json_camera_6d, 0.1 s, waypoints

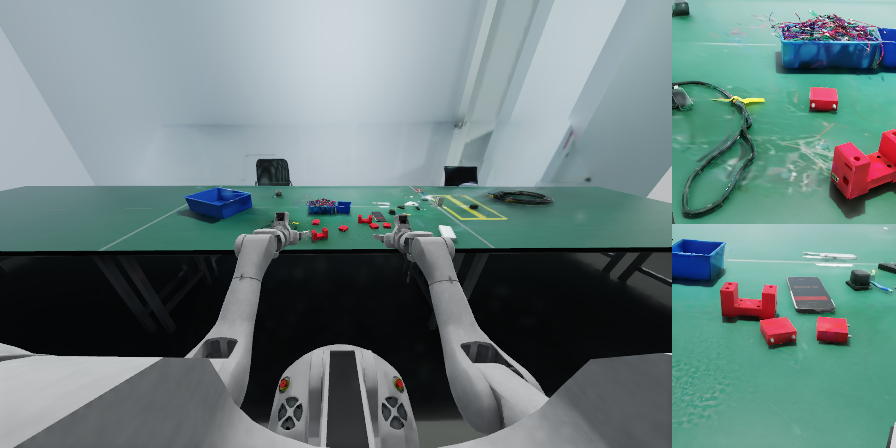R 242 56 878, 0 -2 100, 100 0 0, 119. L -197 44 880, 2 -3 100, 100 -1 -2, 119. Base. Camera 574, 0 -89 -46
{"right": {"position": [0.242, 0.056, 0.878], "rotation": [-0.002, -1.000, -0.016, 1.000, -0.003, 0.004], "gripper": 0.119}, "left": {"position": [-0.197, 0.044, 0.880], "rotation": [-0.013, -0.999, -0.032, 1.000, -0.012, -0.019], "gripper": 0.119}, "base": [0.000, 0.000, 0.000]}

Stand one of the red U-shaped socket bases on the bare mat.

{"right": {"position": [0.242, 0.056, 0.878], "rotation": [-0.002, -1.000, -0.016, 1.000, -0.003, 0.004], "gripper": 0.119}, "left": {"position": [-0.197, 0.044, 0.880], "rotation": [-0.013, -0.999, -0.032, 1.000, -0.012, -0.019], "gripper": 0.119}, "base": [0.018, -0.005, -0.005]}
